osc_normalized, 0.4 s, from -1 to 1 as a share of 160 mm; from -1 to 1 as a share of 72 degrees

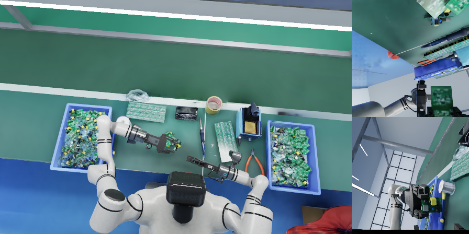R 207 -27 165, 25 97 0, 26 -7 -96, 62. L 251 55 185, -19 -95 -26, 93 -25 26, 35. Camera 79 38 1166, 31 2 -95, 9 -100 1

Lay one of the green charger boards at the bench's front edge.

[-0.001, -0.005, -0.004, 0.001, -0.001, 0.000, -1.00, -0.003, -0.005, 0.006, -0.001, -0.002, -0.002, 1.00]
